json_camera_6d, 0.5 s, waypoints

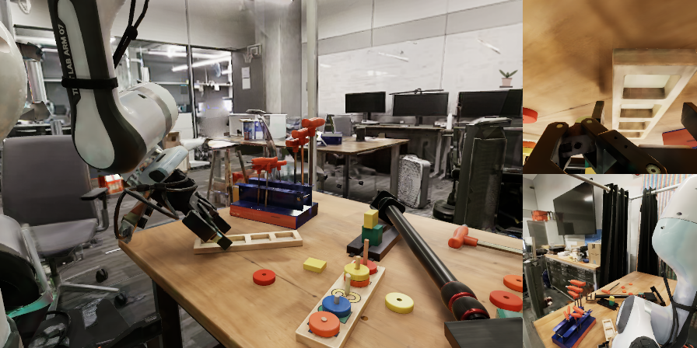R -68 127 645, 69 69 24, -13 -21 97, 70. Camera 277, -2 -98 -21
{"arm": {"position": [-0.068, 0.127, 0.645], "rotation": [-0.717, 0.695, 0.054, -0.127, -0.206, 0.970], "gripper": 0.070}}

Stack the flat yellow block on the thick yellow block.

{"arm": {"position": [-0.033, 0.043, 0.601], "rotation": [-0.784, 0.566, -0.254, -0.381, -0.116, 0.917], "gripper": 0.061}}
